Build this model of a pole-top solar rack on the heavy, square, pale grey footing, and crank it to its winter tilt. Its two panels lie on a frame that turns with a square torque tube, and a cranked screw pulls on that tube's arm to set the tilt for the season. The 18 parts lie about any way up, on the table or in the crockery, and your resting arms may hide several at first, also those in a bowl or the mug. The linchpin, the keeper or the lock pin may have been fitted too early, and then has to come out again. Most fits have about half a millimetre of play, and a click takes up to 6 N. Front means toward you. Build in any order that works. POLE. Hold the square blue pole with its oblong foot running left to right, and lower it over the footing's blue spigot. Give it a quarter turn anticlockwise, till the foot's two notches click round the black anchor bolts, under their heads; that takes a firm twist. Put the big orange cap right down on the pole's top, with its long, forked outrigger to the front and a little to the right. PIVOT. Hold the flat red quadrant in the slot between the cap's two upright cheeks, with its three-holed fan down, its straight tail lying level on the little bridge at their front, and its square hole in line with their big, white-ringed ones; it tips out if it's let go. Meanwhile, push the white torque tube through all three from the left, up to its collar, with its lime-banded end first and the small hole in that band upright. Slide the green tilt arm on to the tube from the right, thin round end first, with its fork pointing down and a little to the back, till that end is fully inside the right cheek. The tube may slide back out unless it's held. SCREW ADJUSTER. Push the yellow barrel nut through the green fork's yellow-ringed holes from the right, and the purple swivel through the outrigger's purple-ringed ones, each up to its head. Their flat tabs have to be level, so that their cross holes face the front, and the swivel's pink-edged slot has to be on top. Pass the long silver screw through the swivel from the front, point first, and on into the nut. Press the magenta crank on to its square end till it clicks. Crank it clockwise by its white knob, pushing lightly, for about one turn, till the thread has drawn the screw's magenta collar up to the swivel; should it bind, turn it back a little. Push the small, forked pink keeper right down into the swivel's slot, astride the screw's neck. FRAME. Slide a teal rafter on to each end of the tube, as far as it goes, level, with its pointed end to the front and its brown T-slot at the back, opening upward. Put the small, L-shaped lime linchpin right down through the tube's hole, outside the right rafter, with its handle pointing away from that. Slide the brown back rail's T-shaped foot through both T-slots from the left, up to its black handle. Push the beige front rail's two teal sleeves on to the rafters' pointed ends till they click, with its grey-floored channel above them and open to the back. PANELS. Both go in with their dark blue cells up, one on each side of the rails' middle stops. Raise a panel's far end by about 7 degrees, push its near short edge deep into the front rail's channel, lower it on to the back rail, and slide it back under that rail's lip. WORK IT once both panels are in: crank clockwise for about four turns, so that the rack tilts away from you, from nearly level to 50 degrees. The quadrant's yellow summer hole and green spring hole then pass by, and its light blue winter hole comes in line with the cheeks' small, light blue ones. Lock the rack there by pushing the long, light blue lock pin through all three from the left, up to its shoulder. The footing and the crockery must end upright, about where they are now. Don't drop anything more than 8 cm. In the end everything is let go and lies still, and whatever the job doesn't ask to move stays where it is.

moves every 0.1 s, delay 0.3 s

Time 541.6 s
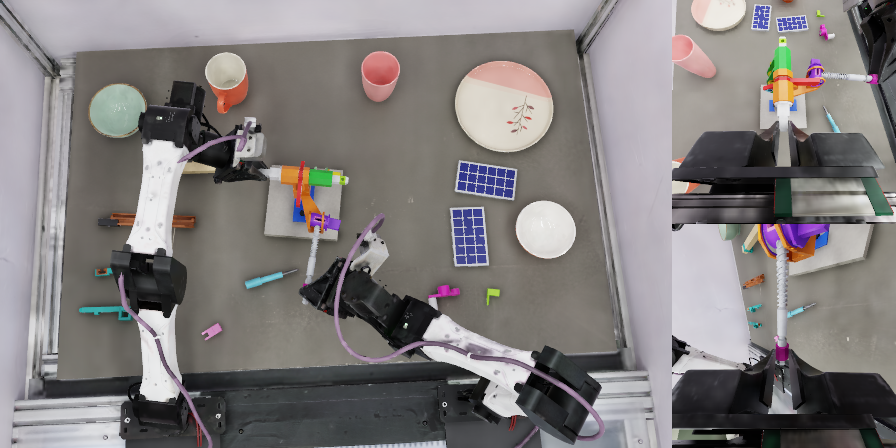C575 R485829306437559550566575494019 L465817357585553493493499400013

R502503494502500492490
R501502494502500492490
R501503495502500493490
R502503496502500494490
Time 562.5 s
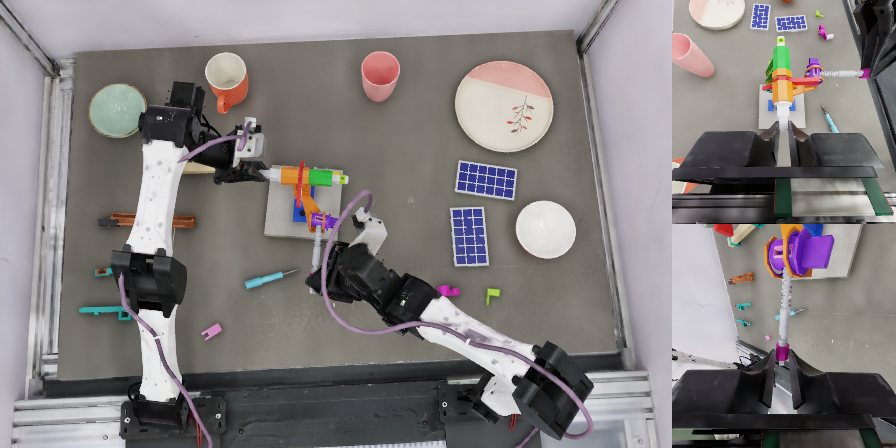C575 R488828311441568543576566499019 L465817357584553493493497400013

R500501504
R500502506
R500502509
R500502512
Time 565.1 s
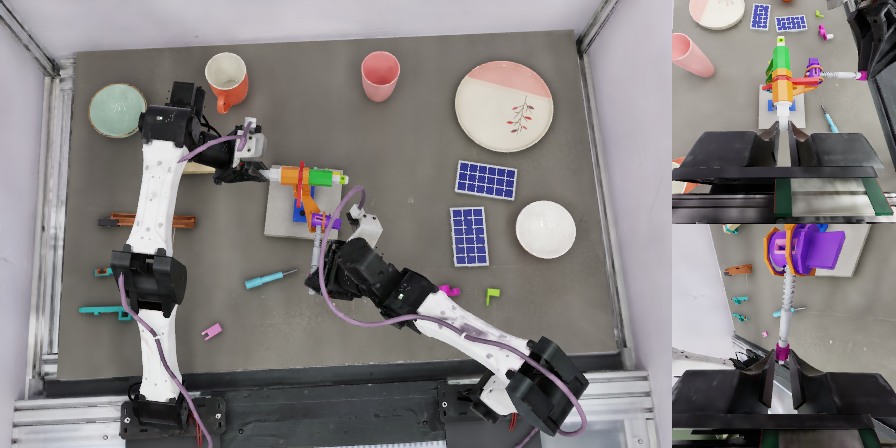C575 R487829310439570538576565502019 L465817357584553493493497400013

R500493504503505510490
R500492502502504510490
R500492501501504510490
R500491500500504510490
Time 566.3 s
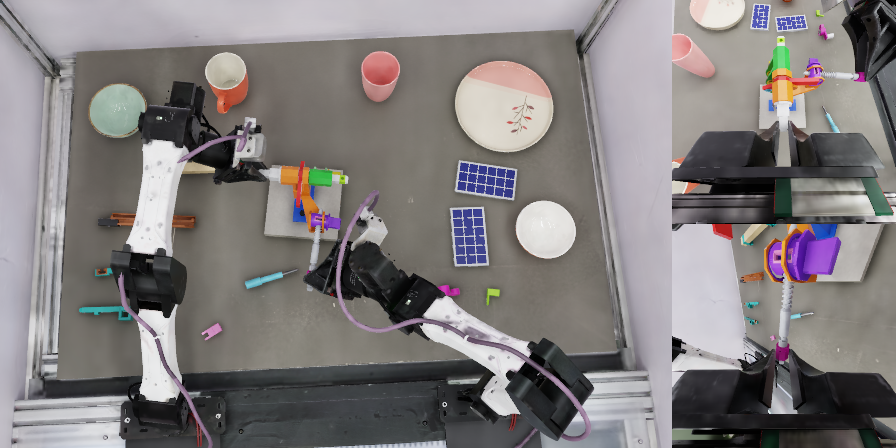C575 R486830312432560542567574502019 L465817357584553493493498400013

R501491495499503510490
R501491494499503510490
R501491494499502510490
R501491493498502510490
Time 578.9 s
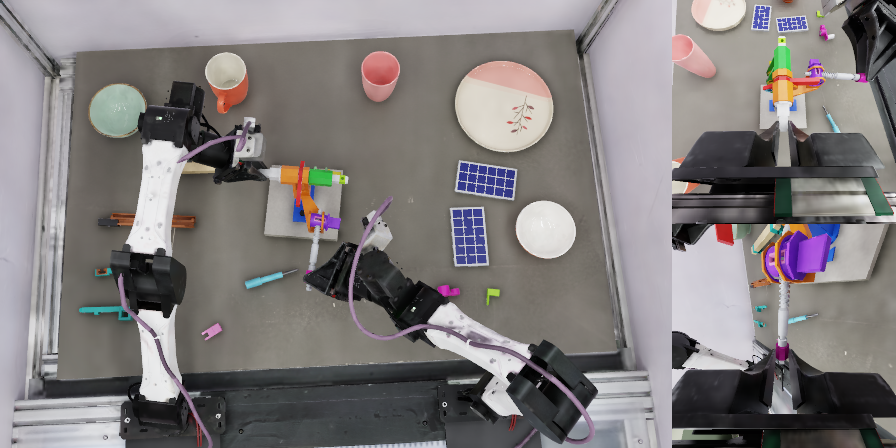C575 R486829312429553546560580500019 L465817357585553493493498400013

R499499493500496501490
R498500493500496501490
R498500494500496501490
R498500494499497501490
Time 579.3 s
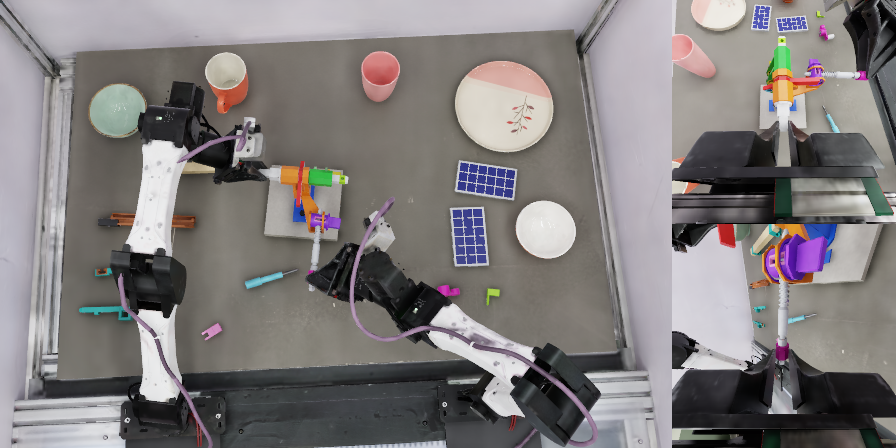C575 R487829312430554546561580500019 L465817357585553493493498400013

R498500494499497501490
R498500494499497501490
R499500495499497501490
R499500496
R499500496
R499500495
R499500496
R499500496
R499501497
R499501497
R499501498
R500501498
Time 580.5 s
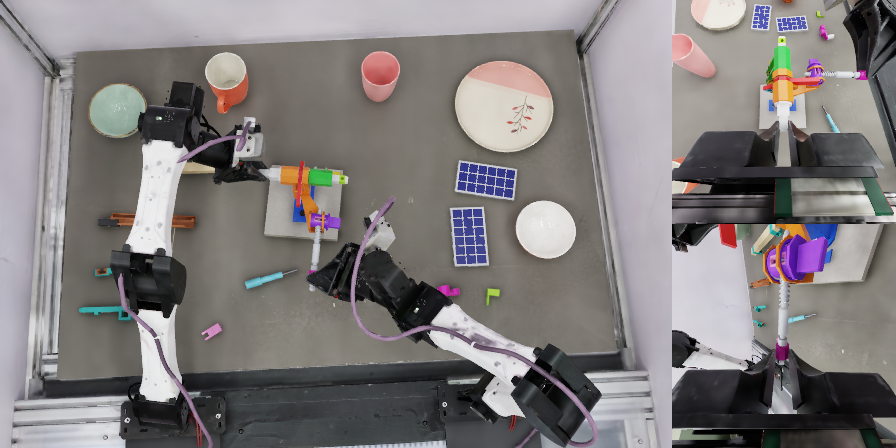C575 R487829312429554546560580500019 L465817357585553493493498400013

R500501498
R500501498
R499501498
R499501498
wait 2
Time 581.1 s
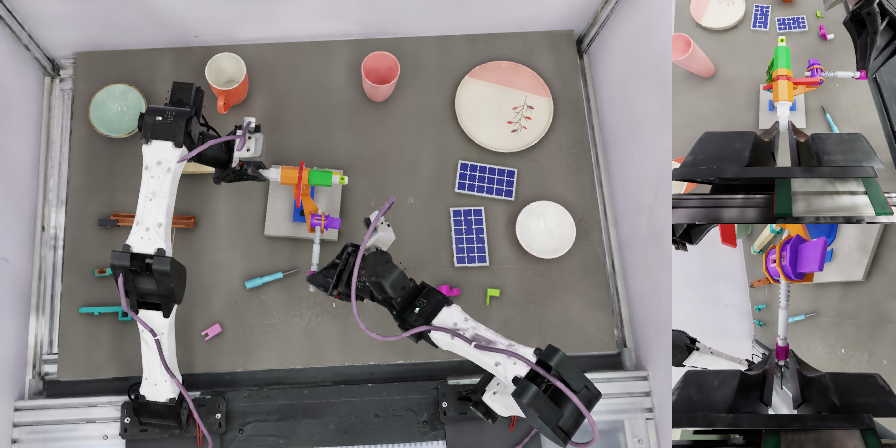C575 R487828312429553545560580500019 L465817357585553493493498400013

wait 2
R500502499499499499490
R501502499498498499490
R501501501497498499490
R500499502497498499490
R500499502497499499490
R500500502
R500500502
R500500502
R500500502
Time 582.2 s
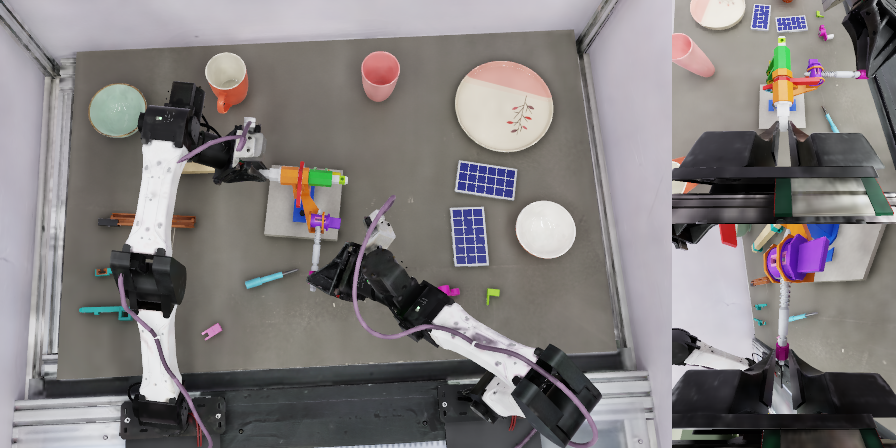C575 R488828312428553544560580501019 L465817357585553493493498400013

R500500502
R500500502
R499500502
R499501502
R499501502
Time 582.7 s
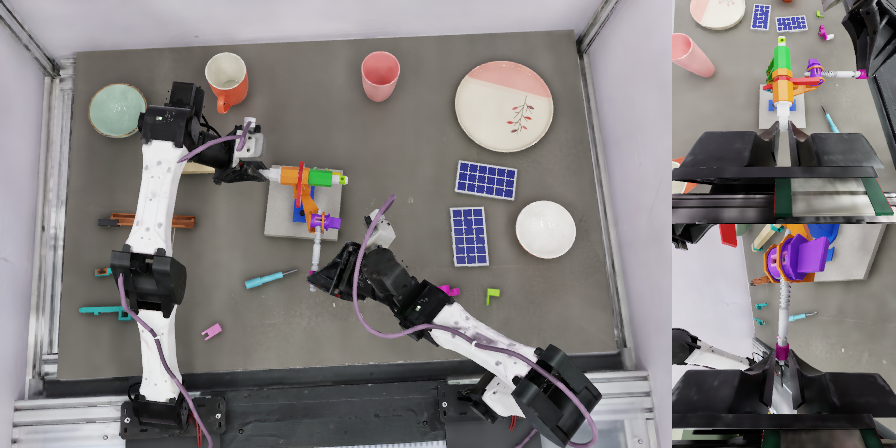C575 R488828312428554543560580500019 L465817357585553493493498400013

R499501502
R499502502
R499501502
R500501505
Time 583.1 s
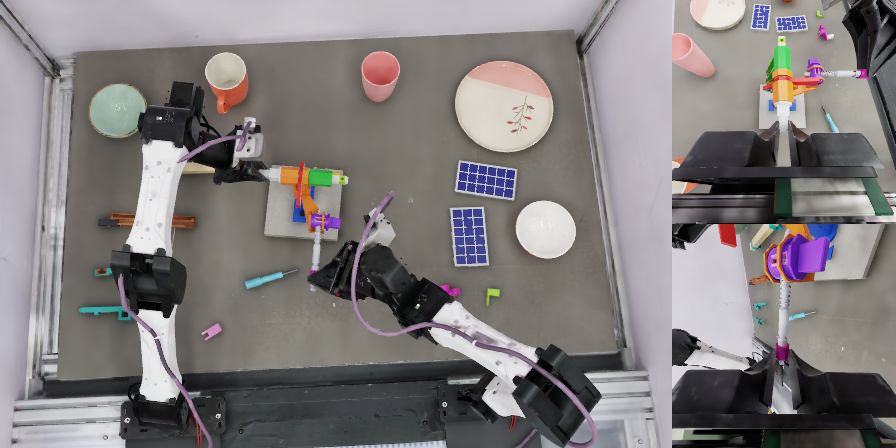C575 R488828312428555543561579499019 L465817357585553493493498400013

R500501508
R500500510
R500500511
R500500511
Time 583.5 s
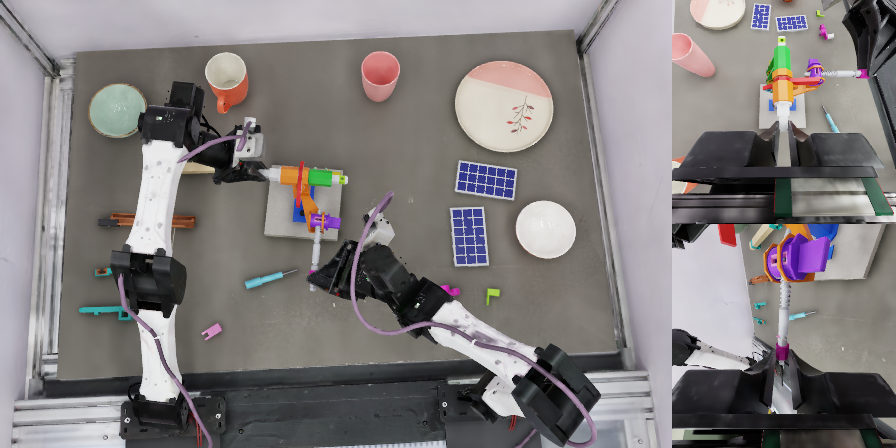C575 R487828312428555542561579499019 L465817357584553493493498400013

R501500510502502500490
R501499510503503500490
R501499510503504500490
R501499510503504500490
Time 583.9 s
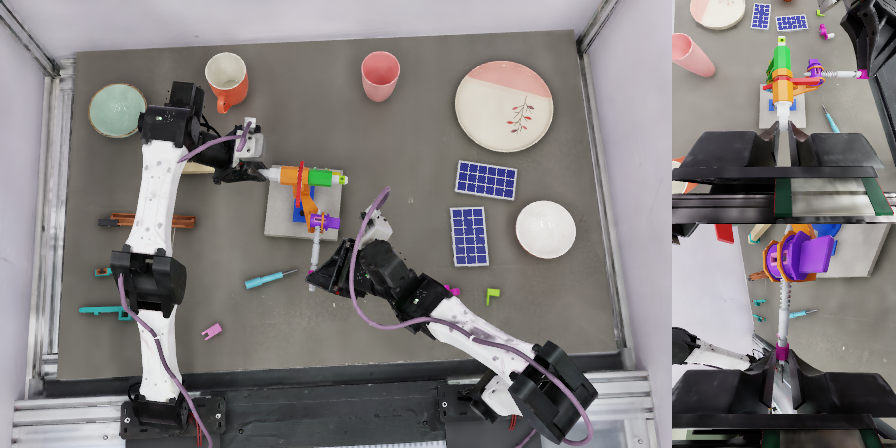C575 R487828312427556538561580500019 L465817357584553493493498400013

R501499510503504500490
R501499510503504500490
R501499510503504500490
R501499509503503500490
R501498509503503500490
R501498509502503500490
R501497508502504500490
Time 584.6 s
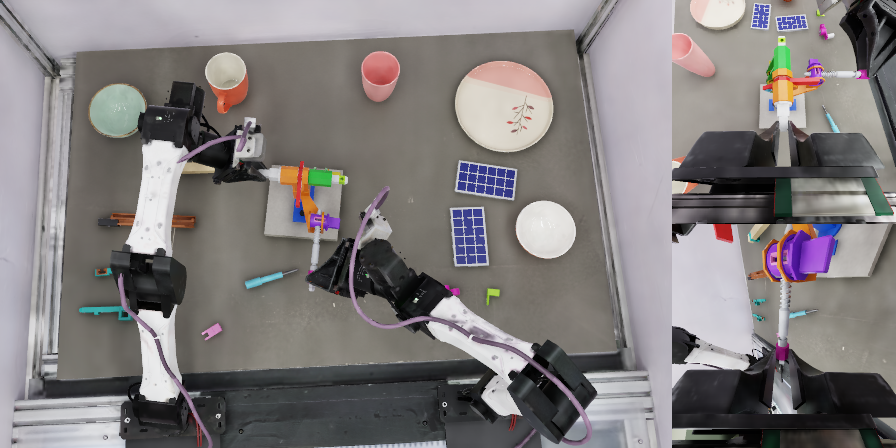C575 R487828312427556538561579500019 L465817357584553493493498400013

R501497508502504501490
R502497508502504501490
R501497508502504501490
R501497508502504501490
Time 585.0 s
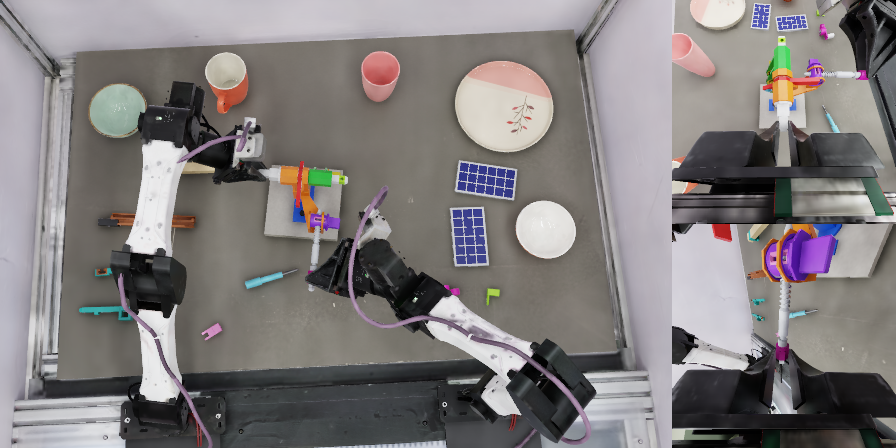C575 R487829312427556538561579500019 L465817357584553493493498400013

R501497508502504501490
R501497508502503501490
R501497507502503501490
R501497504502504501490
R500497501502504501490
R500498500502504501490
R500498497502503501490
R500498494
R500498492
R500498492
R501498493
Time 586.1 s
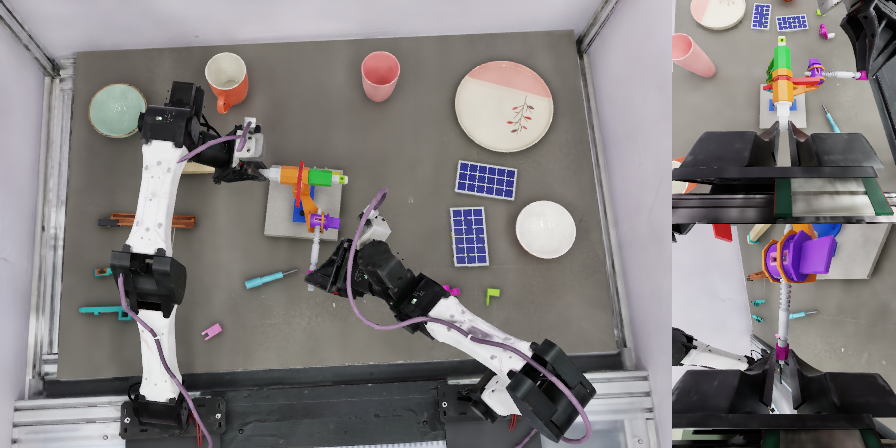C575 R486829312428556540562579501019 L465817357584553493493498400013

R502498493
R502498493
R502498493
R502497493
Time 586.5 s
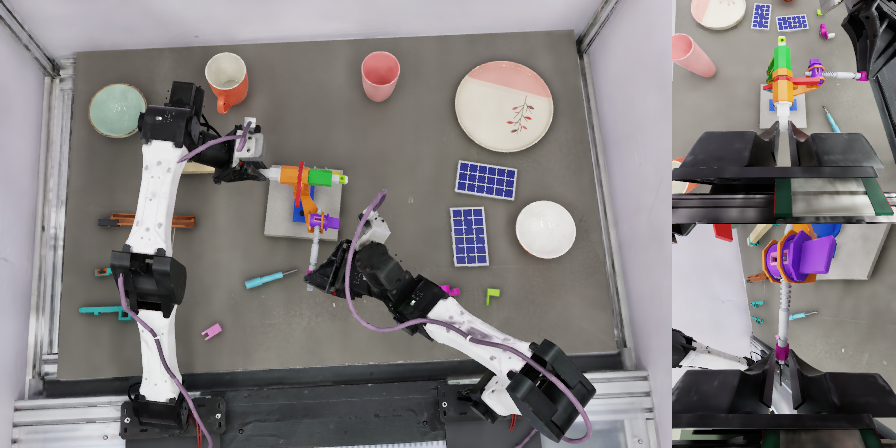C575 R486829312428557541562578501019 L465817357584553493493498400013

R502497494
R502498494
R502499495
R501500495
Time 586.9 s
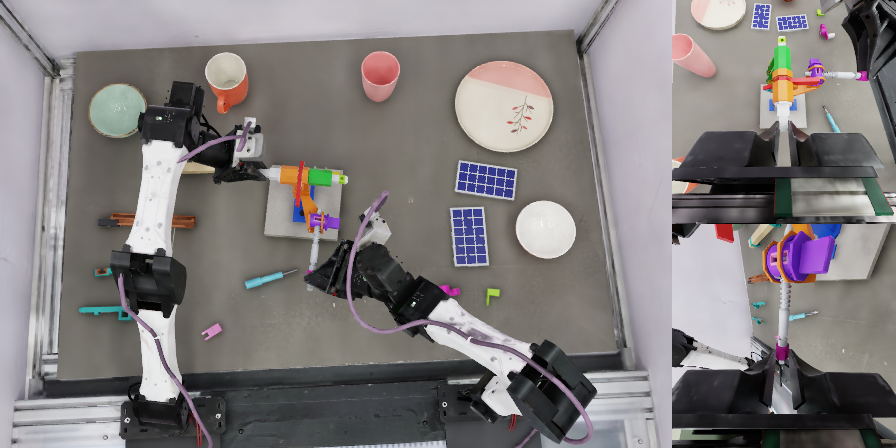C575 R486829312428555542561579501019 L465817357584553493493498400013

R501501495
R500501495
R500502495
R500501495
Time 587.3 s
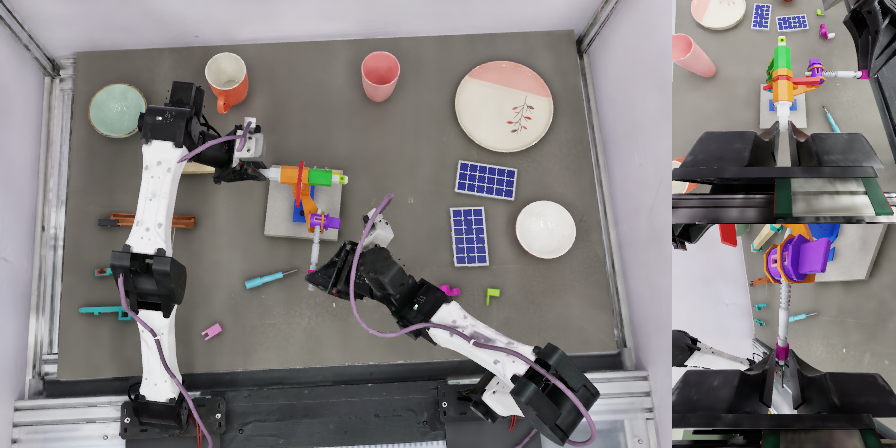C575 R487828312428554544560580500019 L465817357584553493493498400013

R500501496
R500502496
R500502496
R500502496
R501502497
R501502497
R500502497
R500502497
R500502497
R500502497
R500502497
R500502497
R500501497
R500501497
R501501500499498498490
R501501503499498498490
R501500503
R500500502
R499500502
R499500503
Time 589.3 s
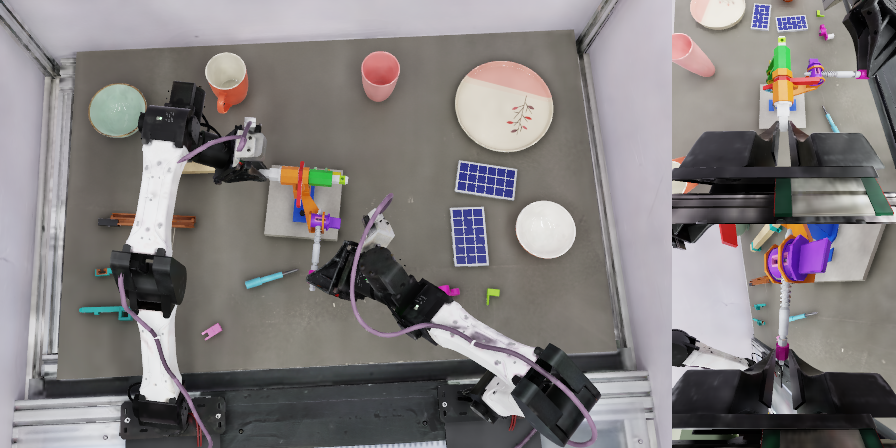C575 R487828312428555543561579501019 L465817357585553493494498400013

R499500503
R499500503
R499500502
R499500502
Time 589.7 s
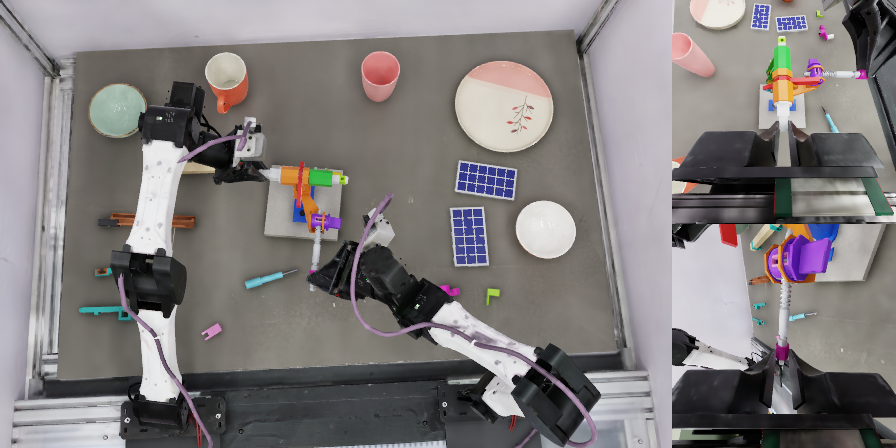C575 R488828312428555543561579501019 L465817357585553493494497400013

R498500502
R499500503
R499500503
R499501502
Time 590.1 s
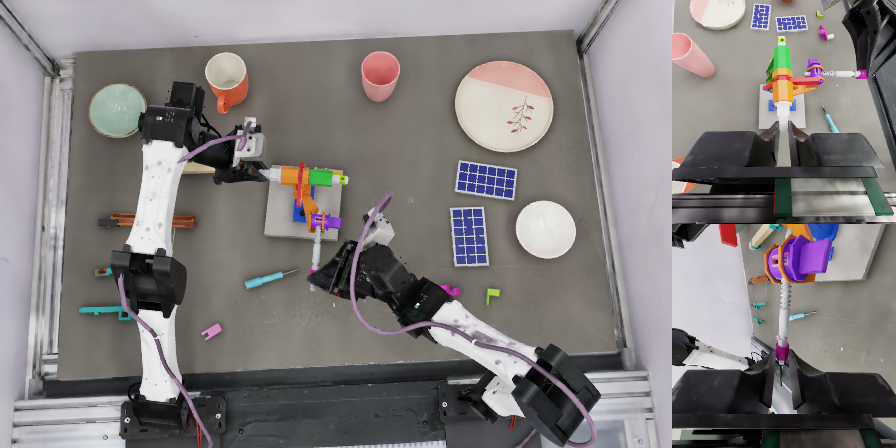C575 R488828312428556542561579500019 L465817357585553493494497400013

R498501502
R499501505
R499501508
R499501510
R499501512
R499501512
R499501511
R500501511502503500490
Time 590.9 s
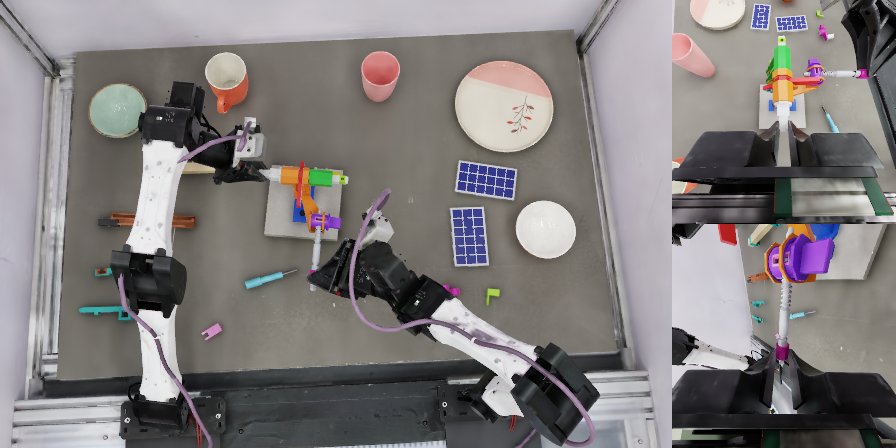C575 R488828312428557540562579500019 L465817357585553493493498400013

R500501512502503500490
R500501512502503500490
R499501512502503500490
R500501511503503500490
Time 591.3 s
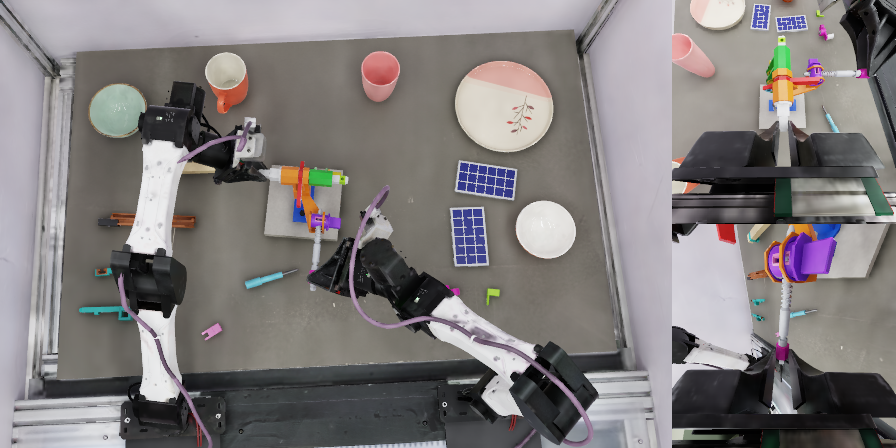C575 R488828312427557538562579500019 L465817357585553493493498400013

R500501511503504500490
R500501510503504500490
R500500510503504500490
R500500509503504500490
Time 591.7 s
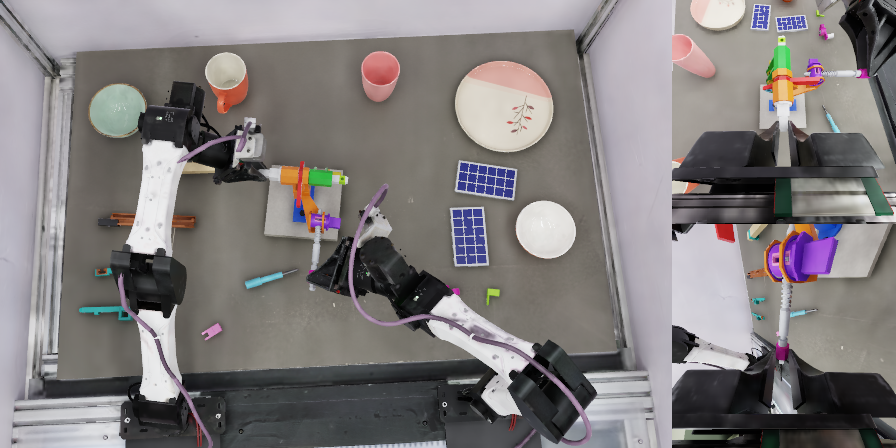C575 R487828312427557537562579501019 L465817357585553493493498400013

R501499509503504500490
R501498509502504501490
R501498509502504501490
R501498509502504501490
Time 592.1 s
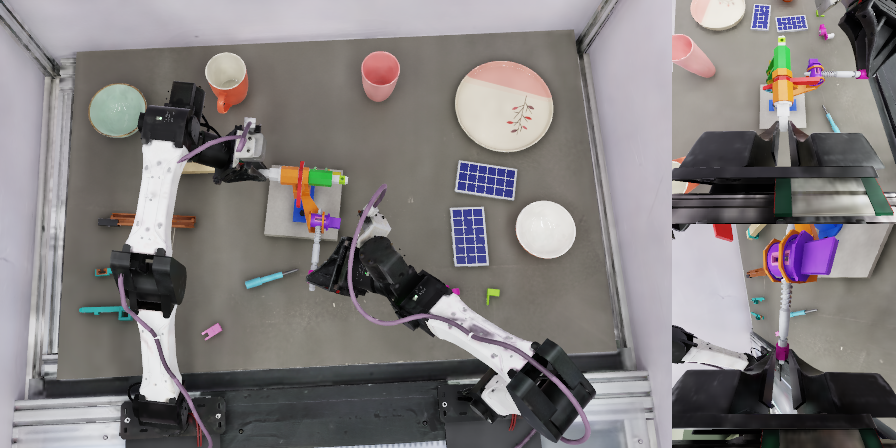C575 R487828312427557537562579501019 L465817357585553493493498400013

R501498509502504501490
R501498509502504501490
R501498509502504501490
R501498509502504501490
R501499507502504499490
R501501504502504497490
R502500504501504496490
R502500503501504494490
R502500502501504494490
R502500501501504494490
R502500500501504494490
R502500499501504494490
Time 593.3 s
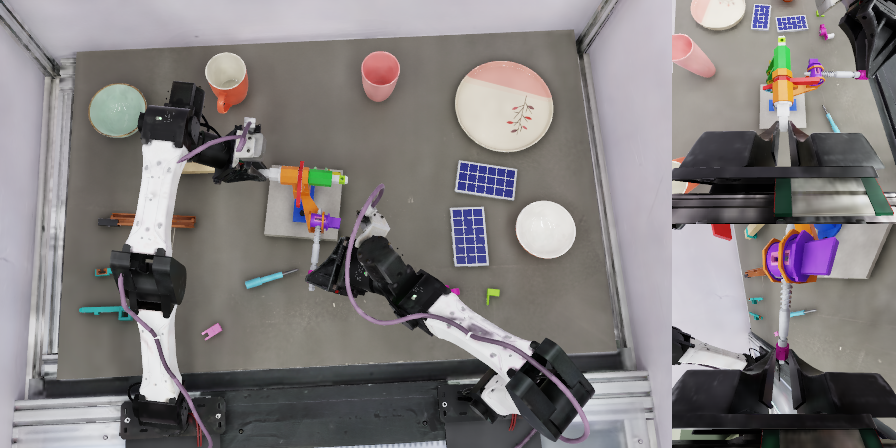C575 R487829312428559537564577502019 L465817357585553493493498400013

R502500498501503493490
R503500498501503493490
R503500497500503493490
R503500497500503493490
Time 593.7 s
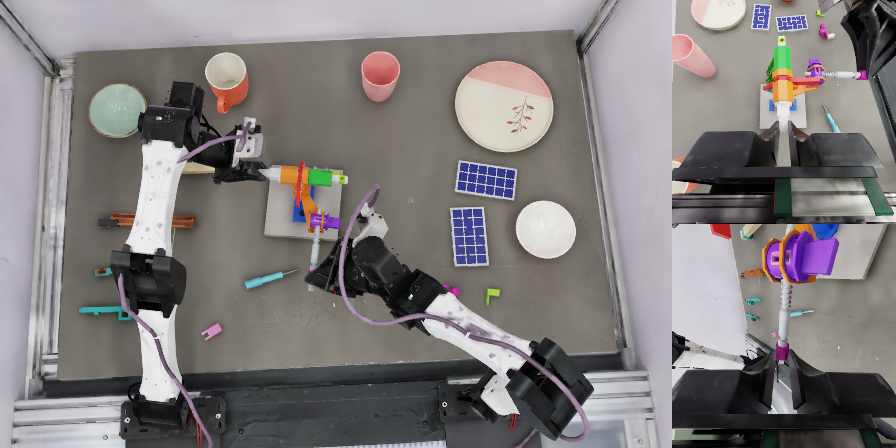C575 R487829312431561538567574502019 L465817357585553493493499400013

R503499496500503493490
R504499496500503494490
R503498496500503495490
R501497495500502495490
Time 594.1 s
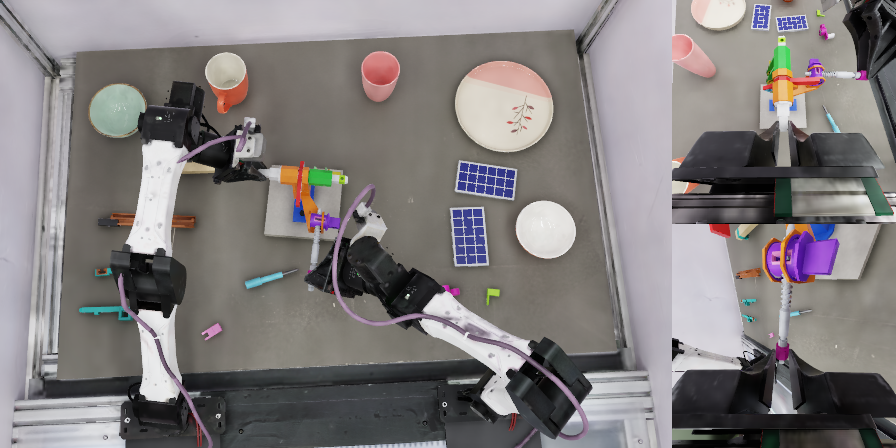C575 R487829312434564538570571502019 L465817357585553493493498400013

R501497495500502496490
R501497495500501497490
R501497495
R501497495
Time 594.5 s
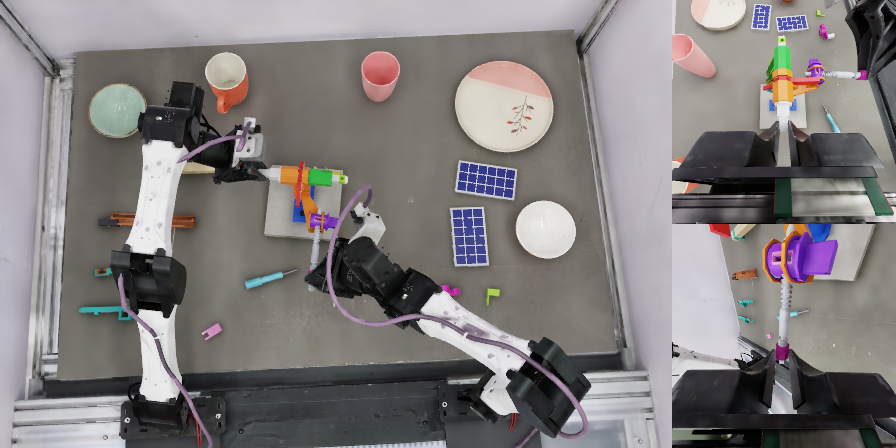C575 R487829312437567540573568501019 L465817357585553493493498400013

R501497495
R501497495
R501497495
R501497495
